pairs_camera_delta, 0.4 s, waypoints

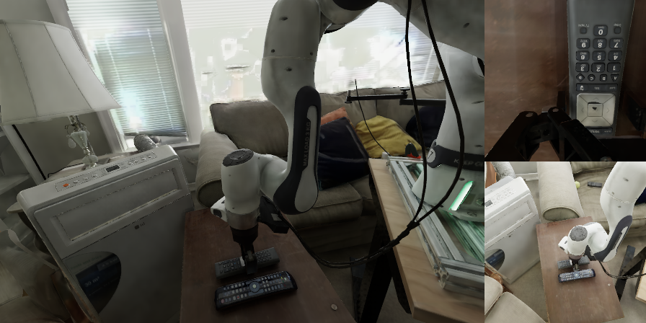R 16 299 572, 8 90 42, 22 40 -89, 57. Camera 529, -8 -90 -42

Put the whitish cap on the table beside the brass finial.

position x=+2 y=-1 z=+0 rotation rx=-0.1 ry=+0.4 rz=-0.6 grip=+7
